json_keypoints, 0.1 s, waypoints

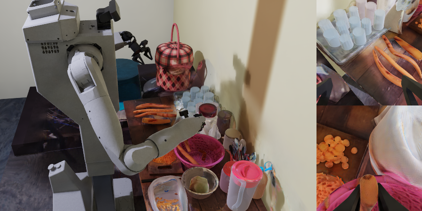R 485 -102 134, -16 61 -78, 95 30 4, 22. L 345 488 287, 57 -58 -58, -71 -71 1, 89. Camera 130 -1532 1316, 12 82 -56, 99 -14 0
{"right": {"points": [504.1, -174.5, 227.3, 464.9, -107.9, 133.1, 504.8, -95.2, 134.7]}, "left": {"points": [276.7, 557.8, 356.2, 306.6, 449.6, 287.2, 383.9, 526.5, 286.2]}}

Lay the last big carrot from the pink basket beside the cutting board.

{"right": {"points": [500.5, -167.8, 281.5, 472.3, -98.1, 187.4, 491.3, -92.0, 188.4]}, "left": {"points": [276.1, 557.3, 355.6, 305.9, 449.2, 286.4, 383.2, 526.1, 285.4]}}
